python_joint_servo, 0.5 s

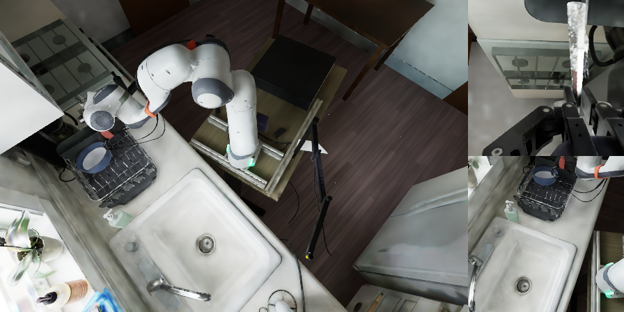R joints -49 3 -10 -121 -74 148 100, 293 -615 297, -12 -80 -59, 99 -16 1, 15. Camera 429 238 1131, -33 -21 -92, -54 84 0
arm.servo_j([-0.853, 0.050, -0.183, -2.120, -1.294, 2.590, 1.741])
arm.gripper.move(0.015)

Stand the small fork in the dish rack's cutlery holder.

arm.servo_j([-0.879, 0.164, -0.208, -2.013, -1.306, 2.615, 1.748])
arm.gripper.move(0.000)
